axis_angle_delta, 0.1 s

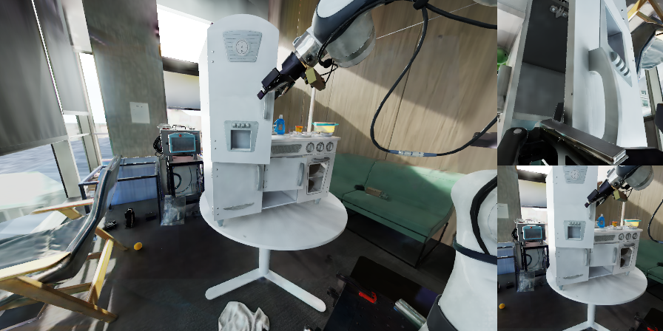R 568 -58 162, 73 16 -67, -22 98 0, 88. Camera 134 409 88, 71 -65 -28, -67 -74 3

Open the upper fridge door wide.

position: -1.8 3.7 -0.2; rotation: 0.09 -0.12 0.99 3.5; gripper: 8.8
